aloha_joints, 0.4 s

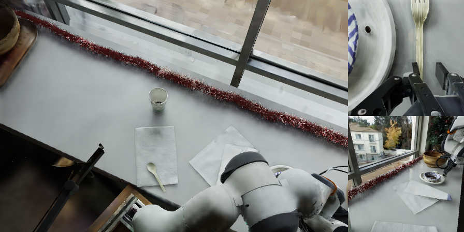R joints -20 35 -21 -120 62 156 89, 457 -398 16, 29 0 -96, -1 -100 0, 30. Camera -19 -36 1270, 36 27 -89, 63 -78 1
[-0.341, 0.602, -0.366, -2.087, 1.083, 2.714, 1.554, 0.34]

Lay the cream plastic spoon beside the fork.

[-0.240, 0.433, -0.475, -2.191, 0.932, 2.663, 1.661, 0.36]
